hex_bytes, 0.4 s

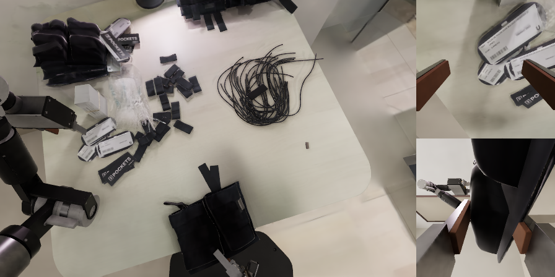R -8 624 -128, -70 1 72, 0 100 -1, 32. L -416 559 186, 2 100 -1, 100 -2 -4, 74. Camera 640, -6 96 27, 100 6 0

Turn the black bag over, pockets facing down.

800800800800800800A3A800800800800800800000
